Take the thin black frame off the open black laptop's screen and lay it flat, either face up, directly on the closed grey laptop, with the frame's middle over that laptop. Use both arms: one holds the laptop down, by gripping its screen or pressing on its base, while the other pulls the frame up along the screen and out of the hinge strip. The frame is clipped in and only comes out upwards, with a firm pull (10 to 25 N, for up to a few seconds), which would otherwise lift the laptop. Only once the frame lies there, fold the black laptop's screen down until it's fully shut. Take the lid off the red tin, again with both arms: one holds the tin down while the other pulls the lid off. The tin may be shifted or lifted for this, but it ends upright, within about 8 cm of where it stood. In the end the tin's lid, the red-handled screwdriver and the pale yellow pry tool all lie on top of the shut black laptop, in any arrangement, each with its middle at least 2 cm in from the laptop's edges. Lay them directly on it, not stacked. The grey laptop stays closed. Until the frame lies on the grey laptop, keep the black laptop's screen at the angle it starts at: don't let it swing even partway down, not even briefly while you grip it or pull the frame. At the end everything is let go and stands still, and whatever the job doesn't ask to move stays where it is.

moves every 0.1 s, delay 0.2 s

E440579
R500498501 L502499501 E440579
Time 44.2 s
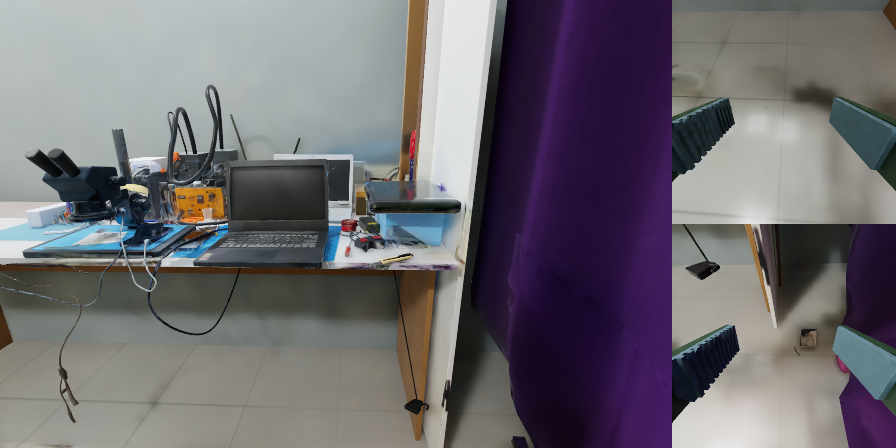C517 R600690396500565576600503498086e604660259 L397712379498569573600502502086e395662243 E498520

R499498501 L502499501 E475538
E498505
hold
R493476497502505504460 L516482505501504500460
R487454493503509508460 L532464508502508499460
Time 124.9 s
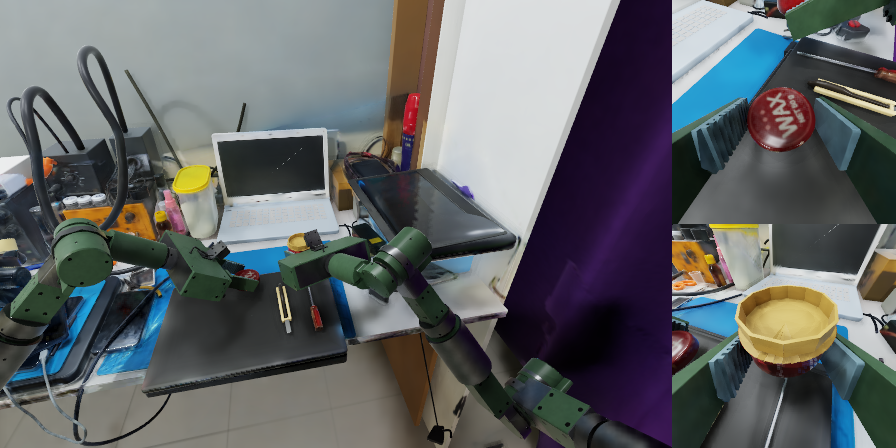C532 R479605390452542577585501552053e571632319 L453610374557567547563500423056e371614291 E488533

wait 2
R502502507499503500490e498498501
R509509524497511499490e492494504
R519516542495520499490e485489507
R529519552495527499490e480485509
R536518554497532499490e477483510
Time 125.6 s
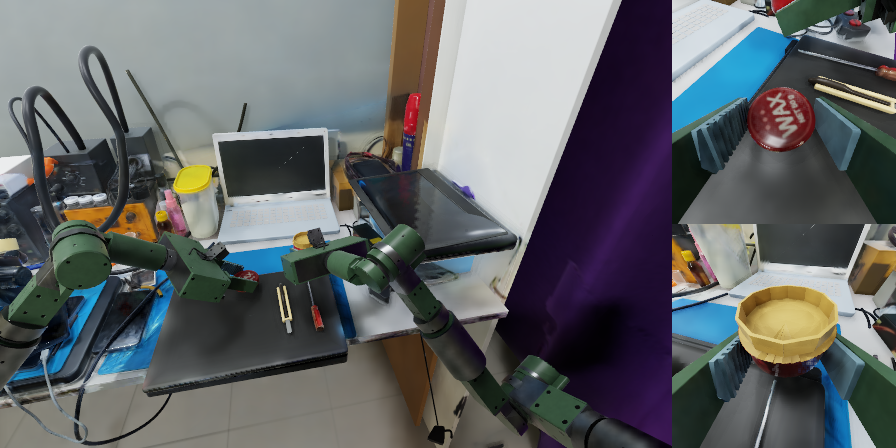C532 R484609400466546582593502537053e568630320 L453610374558567547563500423056e370615291 E488533

R539513548499532498490e476481509
R537507537501528498490e478482508
R530502525502523498490e483485506
R519499513502514498490e489490504
R506498505501505499490e496497501
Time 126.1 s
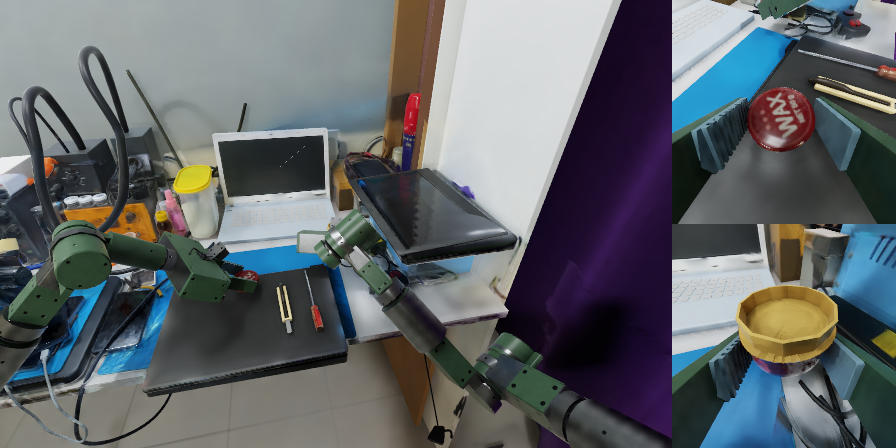C532 R504616422514548587599500484053e559623324 L453610374558567547563500423056e370615291 E488533

hold
hold
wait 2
R502505501 L500503500
R503511502 L499507500
R504513503 L500509500501499500490
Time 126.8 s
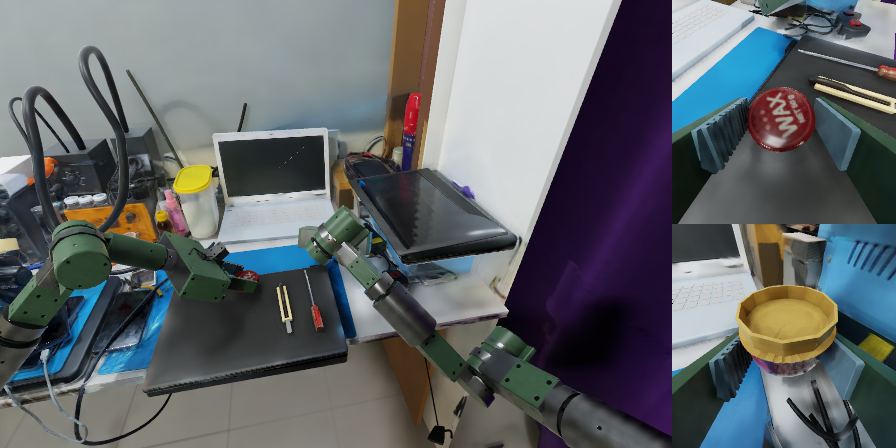C532 R505616423518546587598500480053e557621324 L453610374558567547563500423056e370615291 E488533

R504514503501499500490e502511490 L500509500
R504513503e500511489 L500509500
R502511501 L500507500
R500507500 L500505500
R500503500500500500514 L500503500500500500517
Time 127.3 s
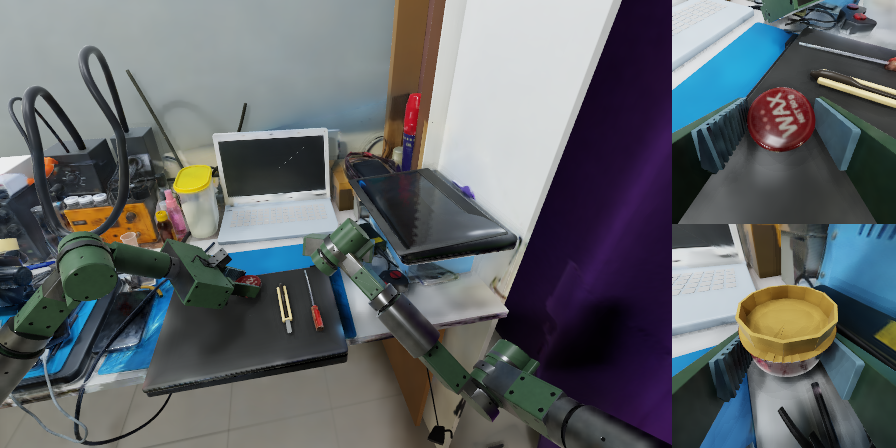C532 R507623424517546587598500481053e558625321 L454614374558566548564500423056e371618289 E488533

R500501500500500500514 L500501500500500500517
R500500500500500500511 L500500500500500500513
hold
hold
hold
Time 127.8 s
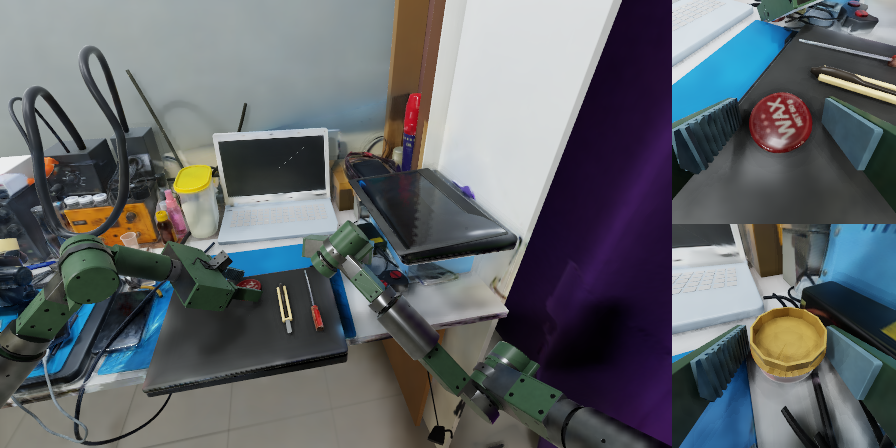C532 R506623424517545588598500481067e558625321 L454615374558566548564500423072e370617289 E488533

R499493498 L498492499
R498484495 L497484498
R493469484 L490469492
R488458475e478491497 L483457486
R491473484e483494496 L488472491
R496493495 L497492498
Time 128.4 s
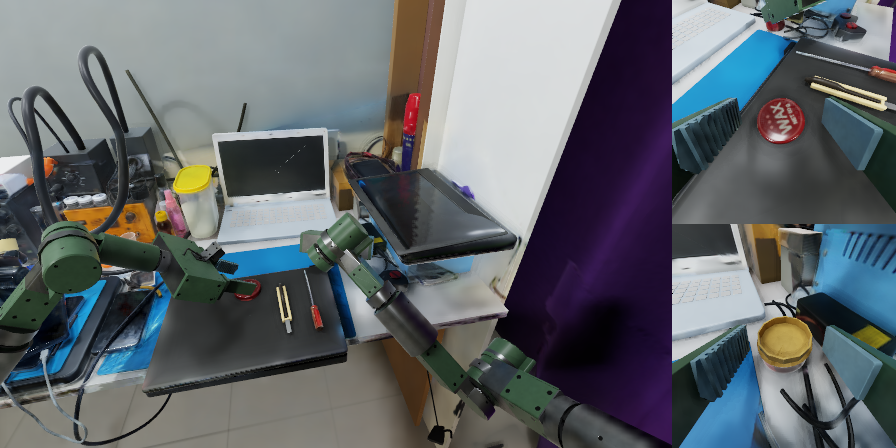C532 R504612418518546587598499480067e555623322 L450604371558566548564500423072e369614290 E488533

hold
hold
hold
hold
hold
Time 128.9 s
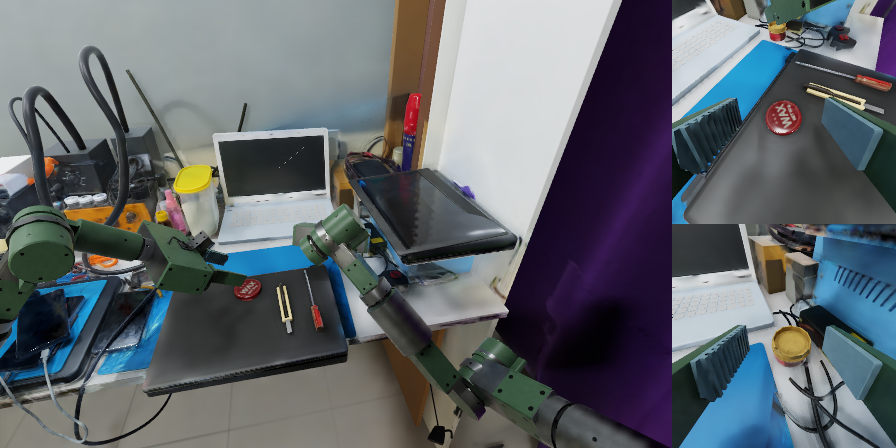C532 R503609417517545588598500481067e552622321 L449601370558566548564501423072e367611292 E488533

hold
hold
hold
hold
hold
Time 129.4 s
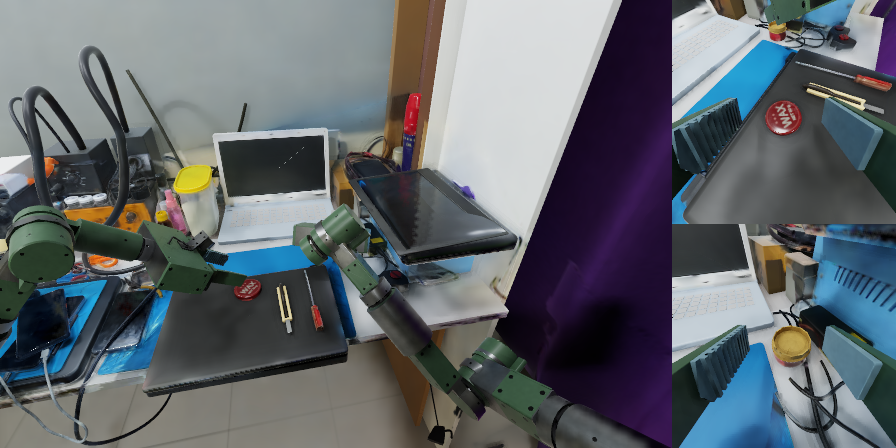C532 R503609417517545588598500481067e552622321 L449601370558566548564501423072e367611292 E488533

hold
hold
hold
hold
hold
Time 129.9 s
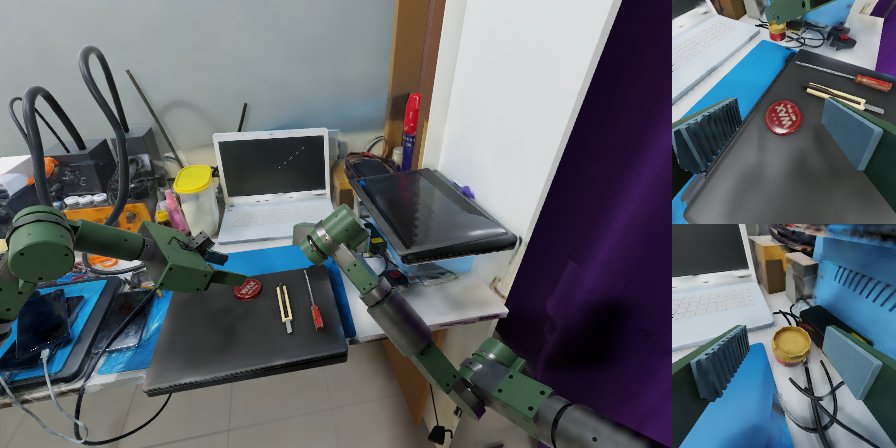C532 R503609417517545588598500481067e552622321 L449601370558566548564501423072e367611292 E488533

done
